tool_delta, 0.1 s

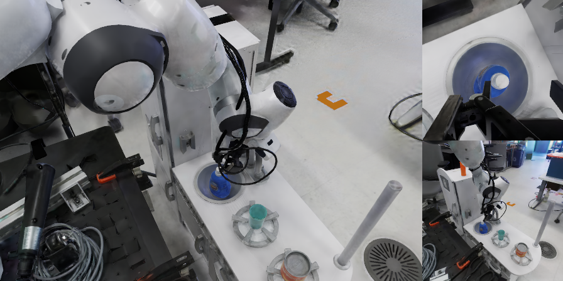R 33 767 613, -38 90 20, -5 -23 97, 73. Camera 868, 0 74 67, 100 0 0

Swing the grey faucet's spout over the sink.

R524500441510505451499
